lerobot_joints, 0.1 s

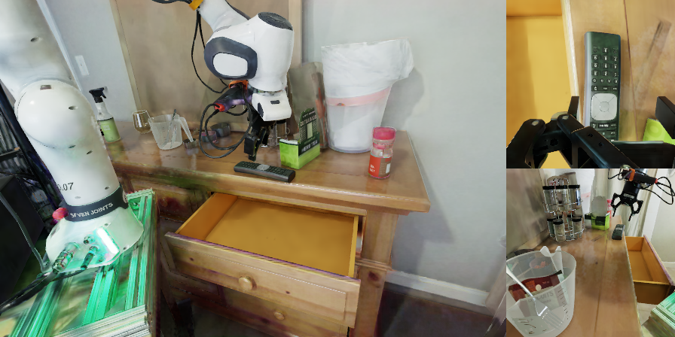R joints 19 -5 -23 -147 30 134 20, 423 42 83, -3 40 -92, 73 63 25, 75. Camera 214 -590 360, 25 86 -45, 94 -33 -10
{"j1.pos": 18.5, "j2.pos": -5.0, "j3.pos": -22.8, "j4.pos": -147.2, "j5.pos": 29.6, "j6.pos": 134.5, "j7.pos": 20.2, "grip.pos": 86}

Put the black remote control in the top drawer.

{"j1.pos": 18.9, "j2.pos": -3.9, "j3.pos": -22.3, "j4.pos": -146.3, "j5.pos": 29.5, "j6.pos": 135.0, "j7.pos": 22.5, "grip.pos": 85}
